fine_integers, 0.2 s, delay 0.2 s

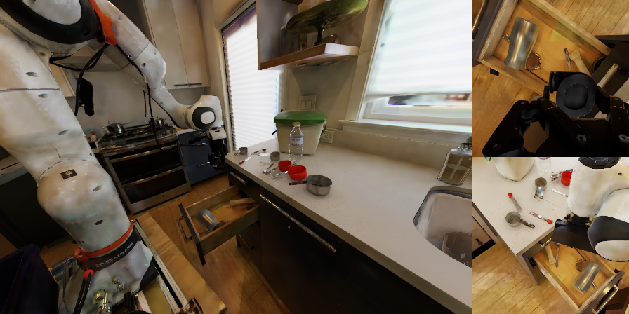R 476 62 31, 1 3 -100, 95 30 1, 64. Camera 48 -487 379, 65 64 -40, 67 -73 -9
47602,6196,3072,-18565,-25204,-376,6381

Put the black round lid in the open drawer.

46457,7330,-2912,-22198,-22513,-374,2347
